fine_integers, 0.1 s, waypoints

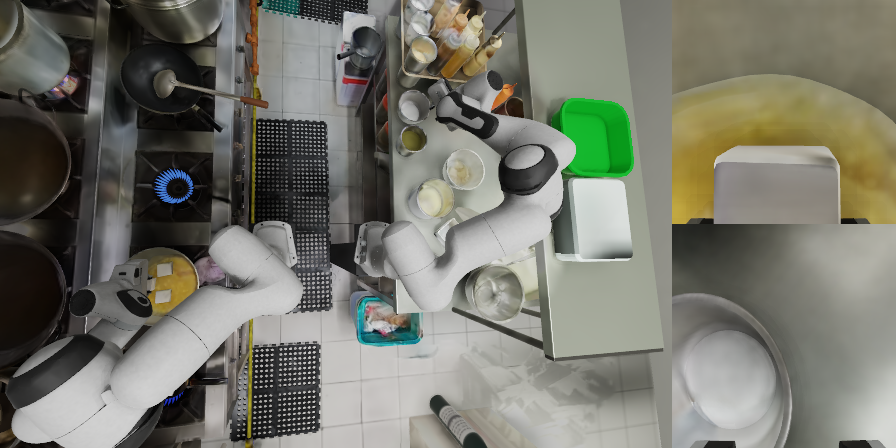R 619 -473 137, 17 14 -98, -75 -62 -21, 40. L -82 670 20, 1 0 -100, 100 -1 1, 40. Camera 54 105 1045, 9 -15 -98, -1 -99 15
61853,-47271,13701,-26634,12523,-1366,4038,-8246,67003,1962,22270,22082,88,4017

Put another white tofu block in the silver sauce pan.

61859,-47252,13744,-26665,12539,-1260,4004,-8162,67143,1304,22416,22059,45,4031
